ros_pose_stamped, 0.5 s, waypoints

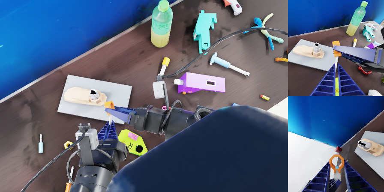R 340 -14 157, 78 63 -7, 23 -38 -90, 31. L 307 7 144, 70 -55 -45, -51 -83 23, 8. Camera 136 6 878, 25 -15 -96, -52 -85 0
right_pose: {position: {x: 0.3401, y: -0.0138, z: 0.1570}, orientation: {x: -0.713, y: 0.159, z: -0.426, w: 0.534}}
right_gripper: {position: 0.0309}
left_pose: {position: {x: 0.3070, y: 0.0068, z: 0.1442}, orientation: {x: 0.833, y: -0.174, z: 0.470, w: 0.234}}
left_gripper: {position: 0.0080}

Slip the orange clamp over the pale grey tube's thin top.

right_pose: {position: {x: 0.3387, y: -0.0160, z: 0.1561}, orientation: {x: -0.695, y: 0.187, z: -0.452, w: 0.527}}
right_gripper: {position: 0.0000}
left_pose: {position: {x: 0.3068, y: 0.0055, z: 0.1443}, orientation: {x: 0.839, y: -0.156, z: 0.467, w: 0.230}}
left_gripper: {position: 0.0078}
